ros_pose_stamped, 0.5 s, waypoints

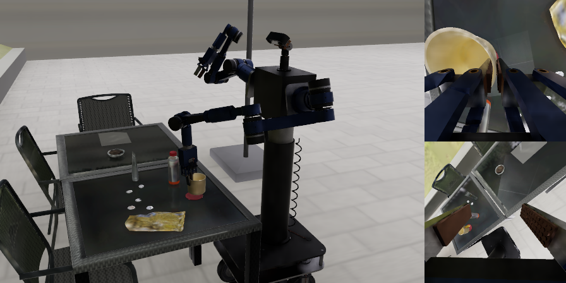R 236 -507 497, 57 -2 -82, -53 -78 -34, 75. L 459 47 97, -5 -3 -100, 93 37 -6, 6. Camera 941 1675 922, -32 -88 -34, -94 34 0
right_pose: {position: {x: 0.2365, y: -0.5073, z: 0.4973}, orientation: {x: -0.898, y: 0.322, z: -0.287, w: 0.089}}
right_gripper: {position: 0.0754}
left_pose: {position: {x: 0.4592, y: 0.0475, z: 0.0969}, orientation: {x: -0.563, y: -0.826, z: 0.026, w: 0.013}}
left_gripper: {position: 0.0062}

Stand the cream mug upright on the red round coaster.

right_pose: {position: {x: 0.2365, y: -0.5072, z: 0.4972}, orientation: {x: -0.898, y: 0.322, z: -0.287, w: 0.088}}
left_pose: {position: {x: 0.4647, y: 0.0434, z: 0.0957}, orientation: {x: -0.503, y: -0.864, z: 0.023, w: 0.014}}
left_gripper: {position: 0.0000}
